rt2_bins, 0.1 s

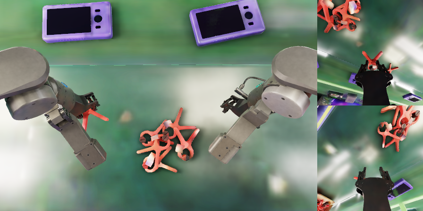R 375 -188 84, -5 3 -100, 60 80 0, 51. L 388 176 102, 1 -3 -100, -49 87 -4, 31. Camera 301 -3 696, 17 1 -99, 0 -100 -1

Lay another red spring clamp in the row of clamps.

0 124 138 130 126 125 127 71 134 137 125 129 128 115 193
